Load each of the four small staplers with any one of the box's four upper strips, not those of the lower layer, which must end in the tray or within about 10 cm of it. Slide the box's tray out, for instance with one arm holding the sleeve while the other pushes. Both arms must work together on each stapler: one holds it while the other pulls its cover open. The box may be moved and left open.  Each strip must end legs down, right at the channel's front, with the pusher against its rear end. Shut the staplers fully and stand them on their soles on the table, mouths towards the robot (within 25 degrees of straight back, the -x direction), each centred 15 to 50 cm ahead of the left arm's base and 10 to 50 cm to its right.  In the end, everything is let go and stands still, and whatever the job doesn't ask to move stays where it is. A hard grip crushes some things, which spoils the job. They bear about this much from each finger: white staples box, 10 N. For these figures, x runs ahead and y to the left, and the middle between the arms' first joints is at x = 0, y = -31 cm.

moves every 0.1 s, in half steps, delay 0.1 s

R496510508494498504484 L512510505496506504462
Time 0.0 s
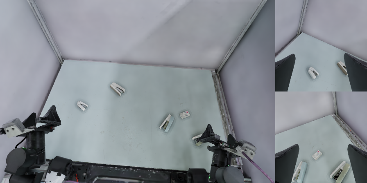C557 R586656311537491592592520465088 L408648326474483595592465518087

R495522516486496509484 L525522509490514509462
R490534529479494515489 L539534516487522513473
R486542539473492519500 L543544518483524517500
R484546545467492524500 L555552523481532521500
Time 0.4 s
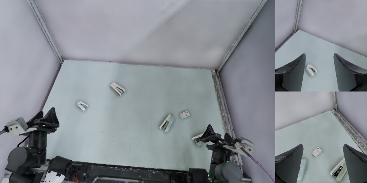C557 R587660313538498593591520463073 L411650327480485597594468514050

R480542547467490528500 L568558528479538525500
R481540549468492530500 L580562532477542527500
R485540549466496532500 L586564535477546527500
R488528535475498525500 L572548528483538523500
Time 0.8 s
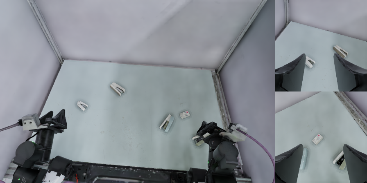C557 R585670321535522591589523460073 L420659331497494600597477502050

R490524535477500525500 L564546527485534521500
R492522534477502525500 L564540527489534521500
R494514530483502523500 L559532525493530516500
R494520536479504523500 L566536529491532517500
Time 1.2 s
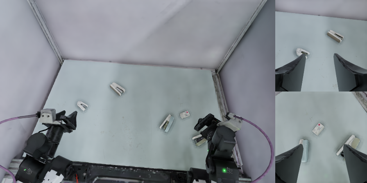C557 R584677326531541585586526456073 L429668335512506599598486489050

R494524534477504523500 L570534528493534516500
R494514532481504521500 L562524527495530512500
R496516536479506521500 L564532529493530514500
R496520534479506523500 L566534531493530512500
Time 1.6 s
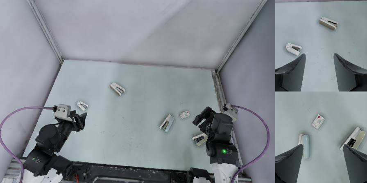C557 R584683331528557577582527450073 L437677339525519595597493476050

R498516534481506521500 L566532529495530512500
R498520536479508523500 L568540530493532512500
R496522536477508523500 L568540530493532510500
R496516534481508521500 L562528529496528508500
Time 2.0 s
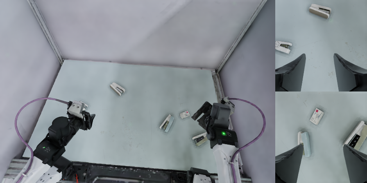C557 R583689336523571567578527444073 L445687343534532589594497465050

R494522536477510525500 L559528525496528508500
R494530536471514528500 L555524523498526506500
R492532542468516532500 L541506518504520502500
R490538545464518534500 L531488514508514500500
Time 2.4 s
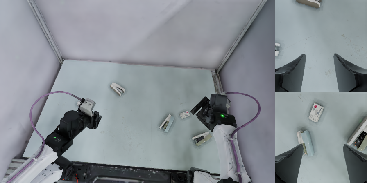C557 R583696342517583553572526436073 L452697346541543581590499456050

R488542539460520534500 L521474509512510495500
R488542535460520534500 L517464509516508493500
R488540533458522534500 L515466509514506495500
R488540529456522532500 L512468507514506495500
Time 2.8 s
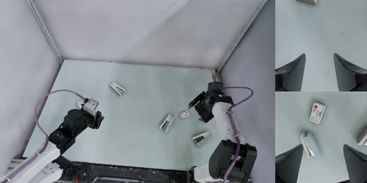C557 R582704351507594533563521425073 L454699346542545579588499453050

R485540527454524533500 L510472505512504495500
R485540521454524531500 L508478506508504496500
R484524505465520524500 L504488504
R486520499467520522500 L502496502
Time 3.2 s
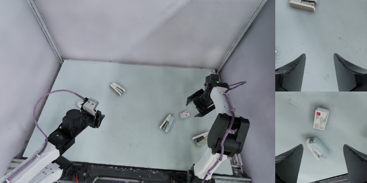C557 R582713358497599513553512416073 L455696347545540580587500451050

R488512495471518520500
R490510505473516517500
R492510498477514513500
R491508490481510511500
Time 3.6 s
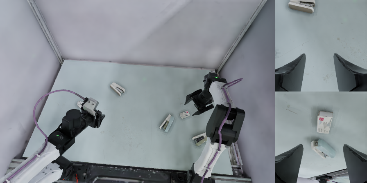C557 R581717361490600502547507412073 L456695347546539580587499450050

R491502488486508509500
R496502492488506507500
R496506494490506507500
R498508496490506507500
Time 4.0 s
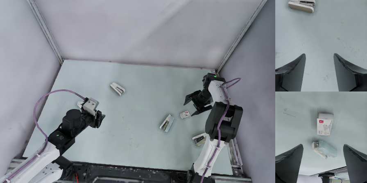C557 R580720362488599498545503411073 L456696347546540579587499450050

R498510494490506505500
R498502496492506504500
R498496496494504504500
R498492496496504504500
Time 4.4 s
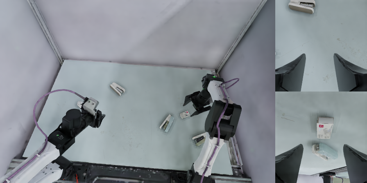C557 R580722362487599495544502410073 L456695347546539580587499450050

R498490494496504504500
R498490492496504504500
R500492492496504502500
R500492492496502502500
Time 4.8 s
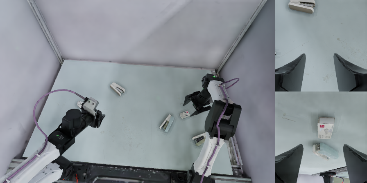C557 R580722362486599496543502410073 L456695347546539580587499450050

R500492494
R498494494
R498498496
R498500496
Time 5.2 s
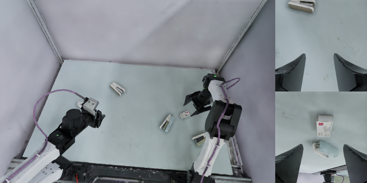C557 R580721362486599495542501409073 L456695347546540579587499450050

hold
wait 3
R496516506504504500500
R493530510506506500500
R486538505504506500500
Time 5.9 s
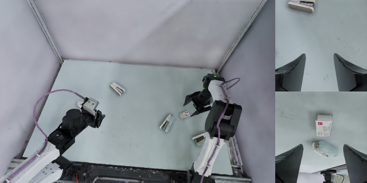C557 R580721361485599494542501409073 L456695347546540579587499450050

R484538497502506500500
R488530499
R488522499
R490520507506500498500
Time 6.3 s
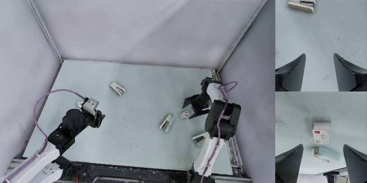C557 R579727360485599493538500408073 L456695347546540579587499450050

R492524508506498498500
R492528508506496498500
R492532506504496500500
R492538500
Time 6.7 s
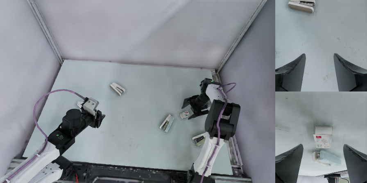C557 R579729361485599495538501407073 L456695347546540579587499450050

R492542498
R490540493
R490534493496496500500
R490524495
